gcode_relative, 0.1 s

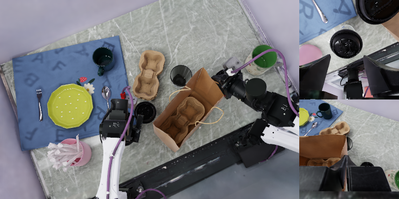R 245 -180 305, 86 34 -38, 37 -93 0, 3. L 222 185 145, 16 -13 -98, -59 -81 1, 82. Camera 66 139 1309, 20 -8 -98, -42 -91 -1

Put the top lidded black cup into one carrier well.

T1 G91 G1 X0.0 Y0.0 Z0.0 A0.0 B0.0 C0.0 S1.6
T2 G91 G1 X0.2 Y-0.3 Z-3.1 A0.0 B0.0 C0.0 S83.1
